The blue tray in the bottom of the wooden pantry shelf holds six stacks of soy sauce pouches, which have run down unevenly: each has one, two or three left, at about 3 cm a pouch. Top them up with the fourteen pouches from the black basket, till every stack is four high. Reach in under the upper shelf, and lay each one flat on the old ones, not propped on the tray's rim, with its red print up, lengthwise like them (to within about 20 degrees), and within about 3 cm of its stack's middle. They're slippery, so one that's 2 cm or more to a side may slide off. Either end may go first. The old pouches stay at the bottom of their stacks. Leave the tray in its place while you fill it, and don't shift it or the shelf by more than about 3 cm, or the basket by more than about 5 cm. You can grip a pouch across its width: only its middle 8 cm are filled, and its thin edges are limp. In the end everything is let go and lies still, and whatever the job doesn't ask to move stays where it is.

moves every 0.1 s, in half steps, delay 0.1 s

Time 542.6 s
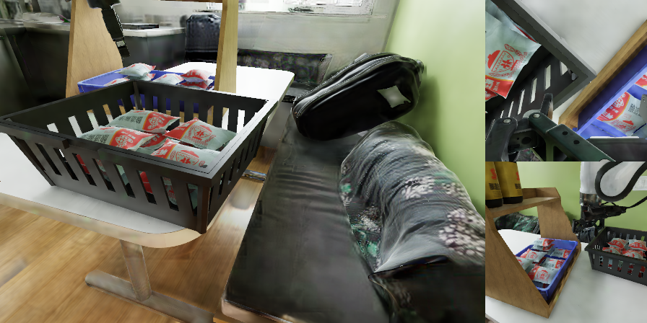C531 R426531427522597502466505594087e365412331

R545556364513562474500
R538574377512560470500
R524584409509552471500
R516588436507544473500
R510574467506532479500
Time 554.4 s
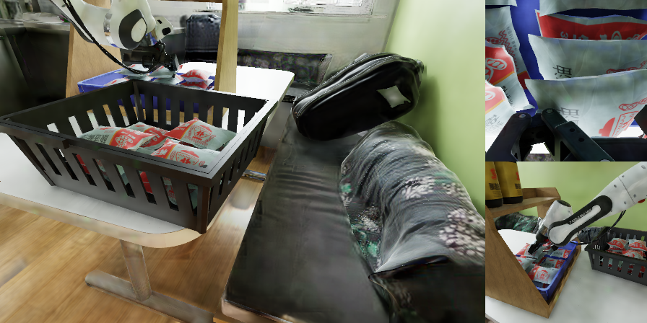C531 R427558508508581558401499514073e391473364

R501500504502498498510
hold
R496498501
R496498501
R496498501
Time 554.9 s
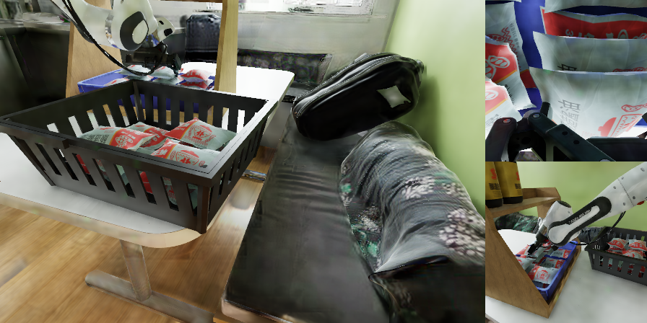C531 R428558508508581559401500513087e391474364

R496498499
hold
hold
hold
hold
hold
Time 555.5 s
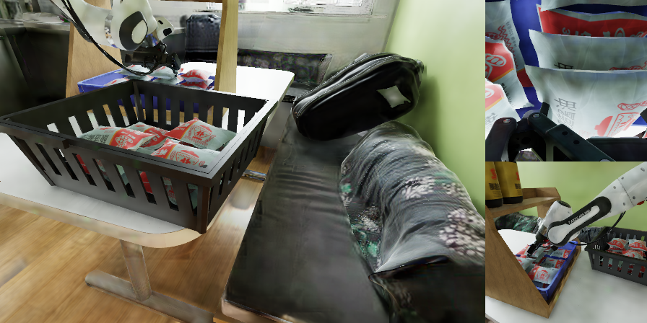C531 R427558509508580559401500513087e391474364

hold
hold
R501502496
R501502496
hold
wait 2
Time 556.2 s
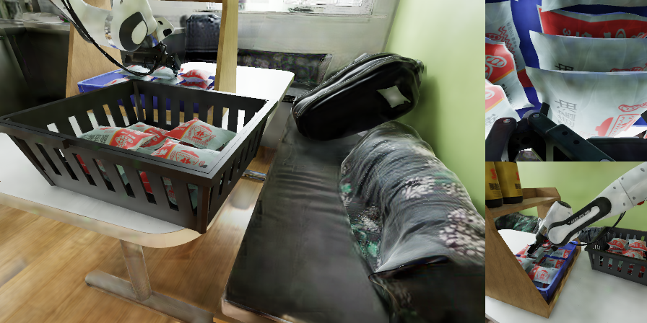C531 R427558509508580559401500513087e391474364

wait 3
R497484491
R495474481
R495452460
R494436440
R496432418493504503500
R497432402491508504500
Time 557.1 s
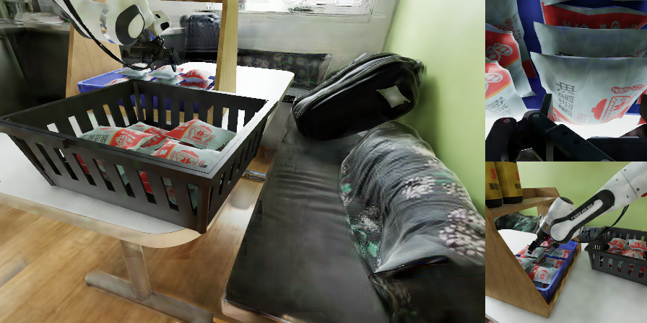C531 R427552506509579560401501514087e391465362

R496436384485520505500
R495438371479530506500
R498440351474546510500
R499442337470556511500
R507450324467564514500
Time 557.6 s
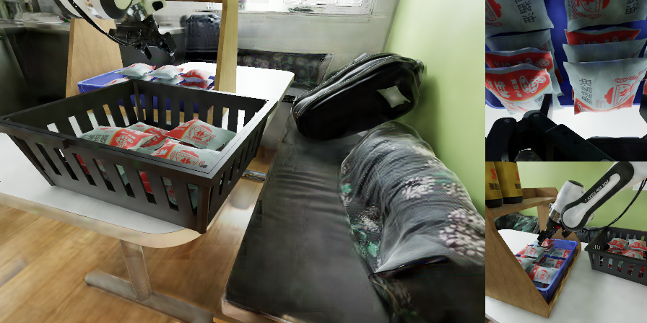C531 R431540488517584551405500531087e387442355

R516456318468568519500
R528466318472570519500
R538476322476570518500
R545486327483570515500
R546490334488570512500
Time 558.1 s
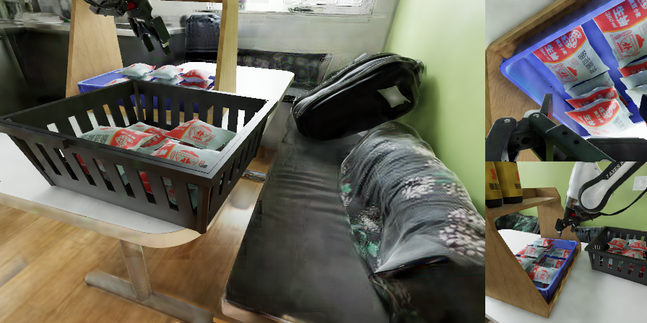C531 R440532457526593528428499570087e377423343

R549494338491570506500
R551496340493568503500
R554498345497568495500
R556502345498568489500
R557512350497568483500
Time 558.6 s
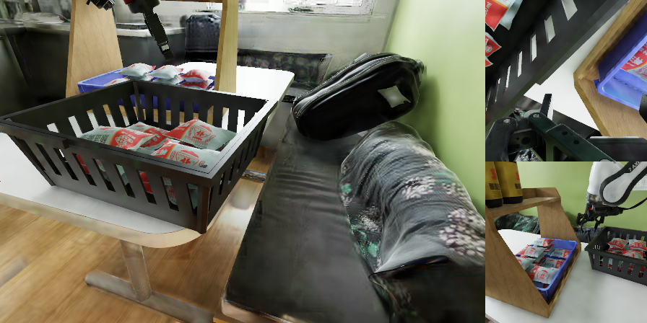C531 R454530426532594513469498595087e375415333

R556518356498566477500
R555534365497564471500
R553546373496562467500
R548564391494558464500
R545576406491556462500
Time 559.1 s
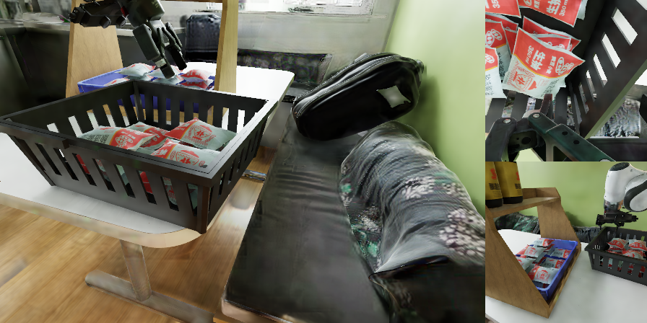C531 R467535396546589493516499599087e374412328

R540582434486546465500
R538584456484540467500
R535570476483528471500
R534554490482518474500
R532528504485508481500e498548559
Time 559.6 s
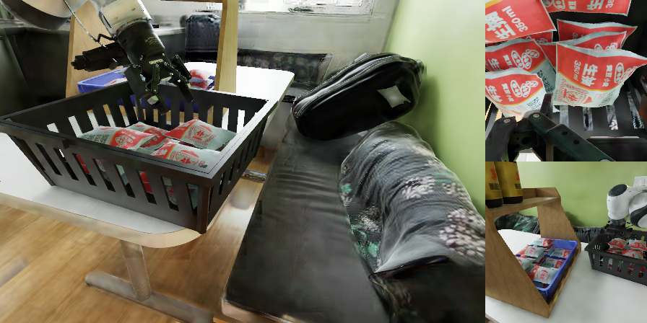C531 R470549380552582475546498589087e371418338

R528512513486502485500e501534539
R523500518490498488500
R519498520490494490500
R517498519489494492500
R515500517489494492500
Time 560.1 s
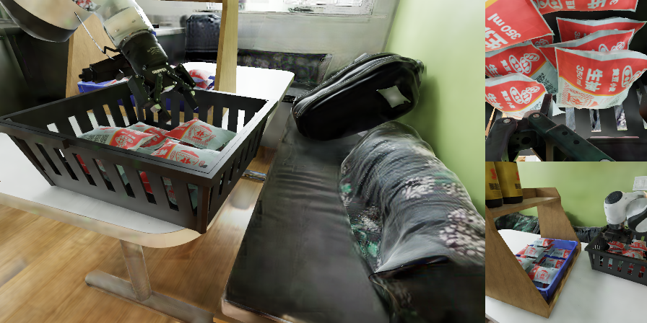C531 R472551379555578471550498587087e371422343

R513502517491494494500
R512506512494496497500
R509506506
R506504499
hold
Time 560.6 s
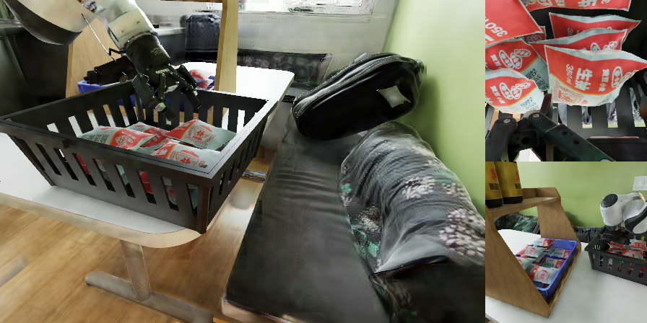C531 R474551382558576469547500588087e371423345

hold
R496498501
R496498501
R496498501
R496498499
R496498499
R496498499
R496498499
R496498499
R496498499
R496500497
R496500497
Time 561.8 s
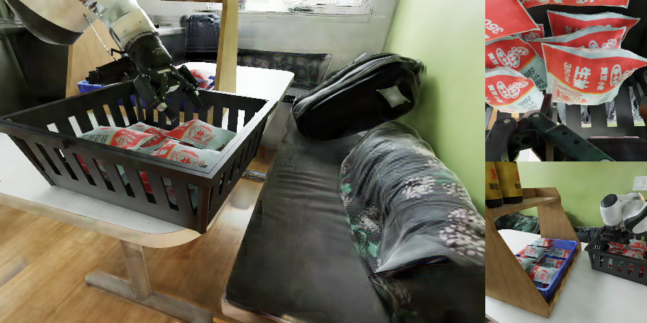C531 R474551382558575469547500588087e371424345

R496502497
R496502497
R496502497
hold
hold
hold
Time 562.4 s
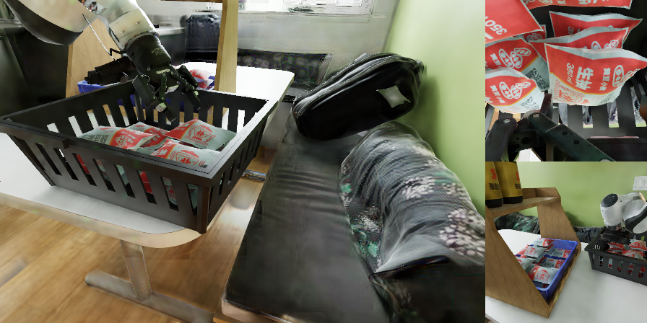C531 R474551381557576469548500588087e371423345

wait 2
R506506499502500498500
R511512496
R518528491
R526540488
R533550488
R536558490
R534556494
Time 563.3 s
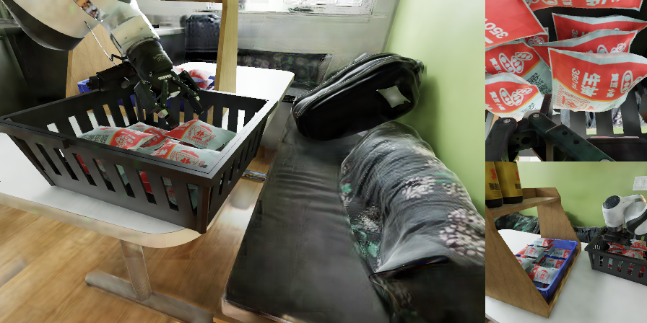C531 R475555379557577470547500588087e373425346

R533552500
R532540506501500494500
R528536503501502494500
R522532502501502494500
R520530500
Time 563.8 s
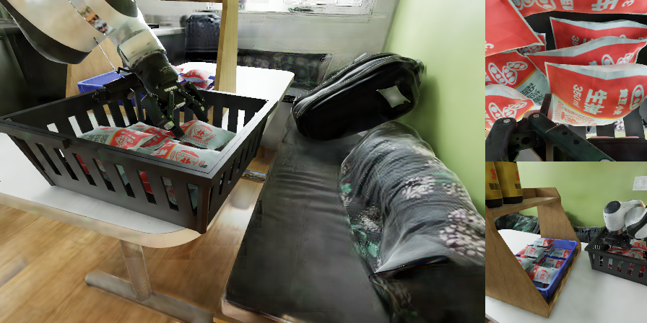C531 R478560378557577471546499589087e374428349

R518526499
R516524499
R516522499
R514520499
R513518498
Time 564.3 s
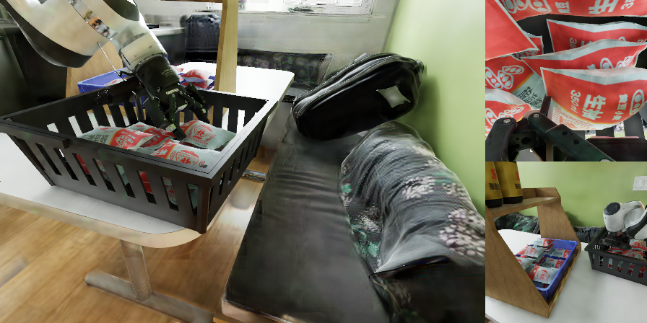C531 R479562378558576471547499588087e375430351

R510512500
R508506503500500498460
R503498505500500500460
R501494504502500500460
R498494502500500500460
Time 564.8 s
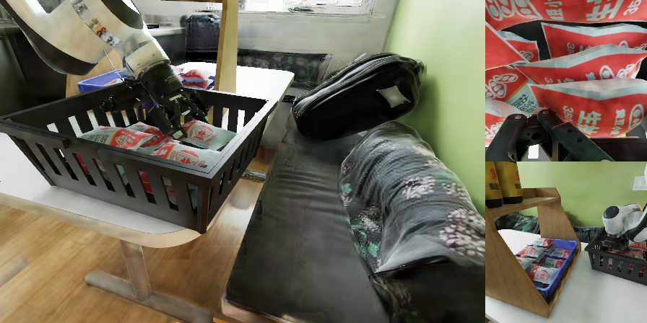C531 R480564378559575470547498588074e375433353

R496494499500500500460
R496494499500500500460
R496482499500500500460
R496470499
R496444499
R496418499
